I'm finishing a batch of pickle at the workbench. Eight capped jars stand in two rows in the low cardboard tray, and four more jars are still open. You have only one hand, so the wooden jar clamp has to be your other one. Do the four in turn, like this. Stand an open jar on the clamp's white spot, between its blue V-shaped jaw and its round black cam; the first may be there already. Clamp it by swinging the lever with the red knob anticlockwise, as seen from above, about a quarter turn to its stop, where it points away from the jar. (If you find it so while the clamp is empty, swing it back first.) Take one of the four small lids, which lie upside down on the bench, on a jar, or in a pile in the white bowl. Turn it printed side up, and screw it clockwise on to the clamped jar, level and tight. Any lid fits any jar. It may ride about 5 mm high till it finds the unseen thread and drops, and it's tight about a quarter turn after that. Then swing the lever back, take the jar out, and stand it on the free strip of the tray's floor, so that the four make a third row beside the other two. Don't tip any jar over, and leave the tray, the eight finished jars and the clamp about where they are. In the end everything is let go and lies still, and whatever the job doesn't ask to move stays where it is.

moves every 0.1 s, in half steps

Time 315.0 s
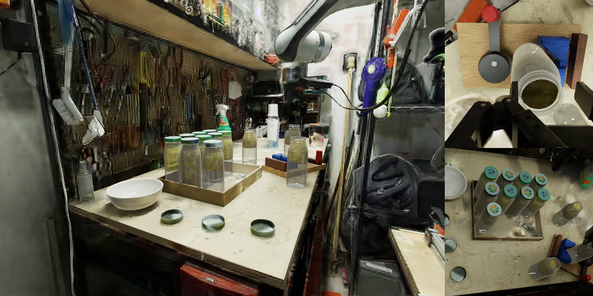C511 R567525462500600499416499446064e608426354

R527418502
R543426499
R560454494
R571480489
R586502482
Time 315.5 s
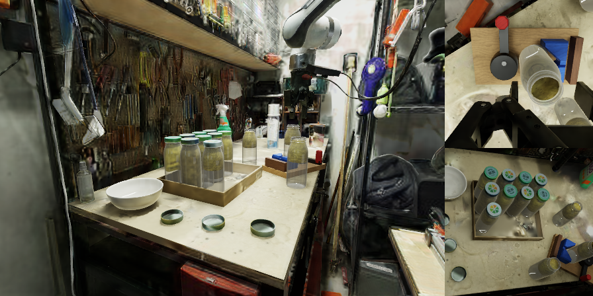C511 R573515461499600500415499447064e613424350

R597514474
R593514474
R579516479504500499490
R565518486506500499490
R551540491506500499492
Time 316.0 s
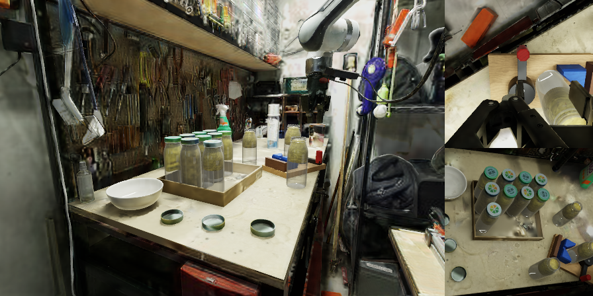C511 R587520456500600497415498448053e619422346

R544562497506498499500
R535552503506498499500
R526564507506498499500
R519570514506500499500
R514580518
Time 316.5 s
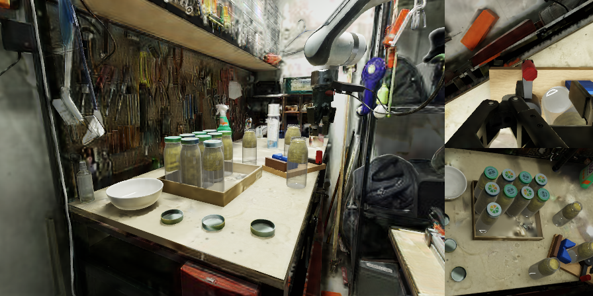C511 R591531453500600498415499447053e619422346

R513568522
R511562524
R509552525
R507546525
R507540525
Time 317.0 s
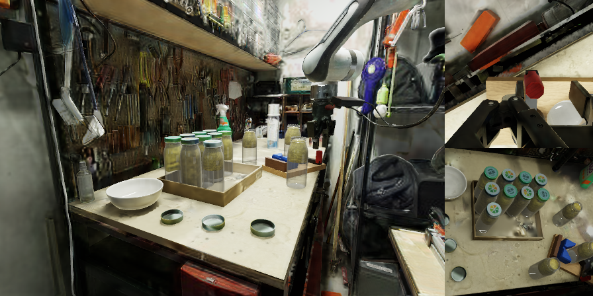C511 R591542452501600498415500447053e616423349

R507534525
R507528525
R507524525
R507522525
R505520525
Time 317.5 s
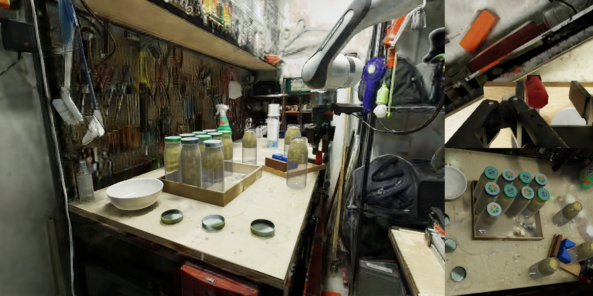C511 R591547452501600498415500447053e614424351

R505520525
R505516523
R505510523
R505506523
R505502523
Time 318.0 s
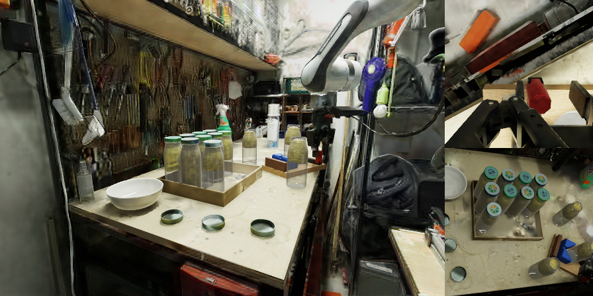C511 R592550453501600498415500447053e613425352

R505502523
R505502523
R504502520
R503500516
R501500512
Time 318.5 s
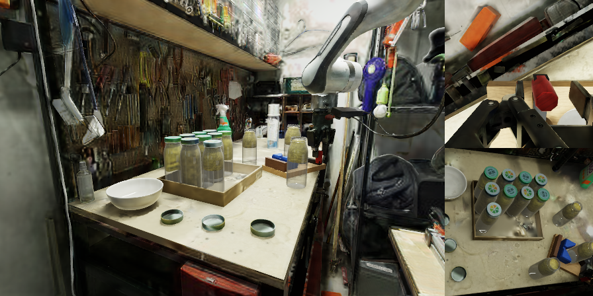C511 R592550454500600500415500447053e613425353

R500498508
R499498506
R499498504
hold
hold
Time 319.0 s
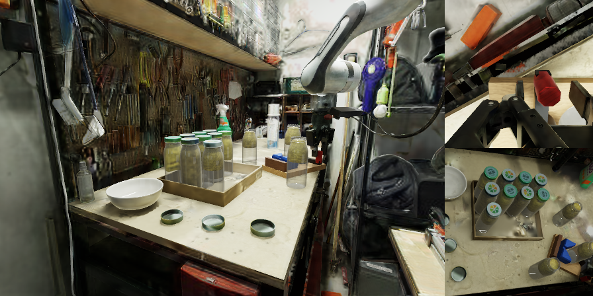C511 R592550456500600500415500447053e612425354

hold
hold
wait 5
R501500496498500500460
R501500496498500500460
R502502498500500500460
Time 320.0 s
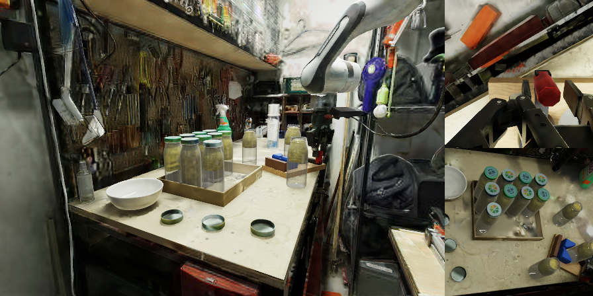C511 R592550456500600500415500447037e612425354

R502502498500500500460
R507502503500490500467
R511502504500482500476
R516502507500474500476
R516502509500470500476
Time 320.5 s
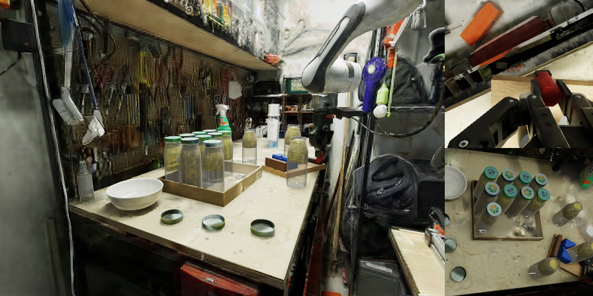C511 R593550457500600500420500440023e612426354

R521502514500462500490
R524502517500454500490
R525502521498448498490
R526502525498446498490
R522502528498446498490
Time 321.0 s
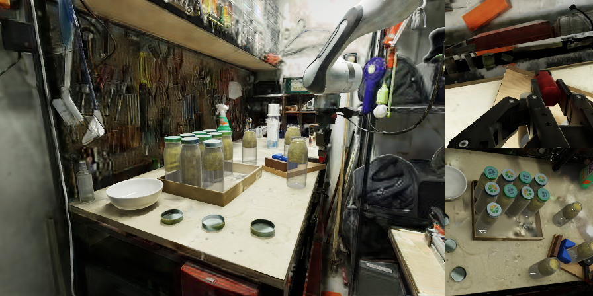C511 R597550461500600501441501419023e612427357

R522502528498444498490
R519502531498444498490
R517502531498444498490
R515502532498444498490
R513502532498444498490
